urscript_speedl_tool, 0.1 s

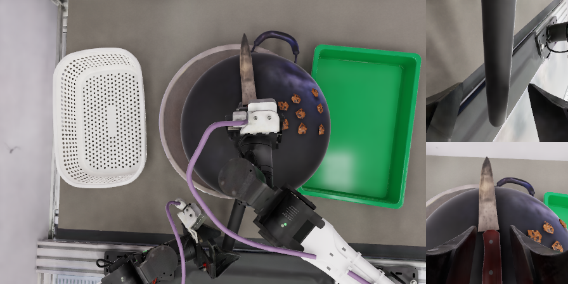R 4 617 97, -2 30 95, 100 -1 2, 44. L -66 775 -210, 83 49 27, 56 -72 -40, 85. Camera 857, -12 99 4, 99 12 0

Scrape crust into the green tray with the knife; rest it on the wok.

speedl(in_tool([0.000, 0.000, 0.000, -0.02, -0.02, -0.02]), a=5) # right
rq_move(124) # right
speedl(in_tool([0.000, -0.002, 0.003, 0.00, 0.00, 0.00]), a=5) # left
rq_move(1) # left
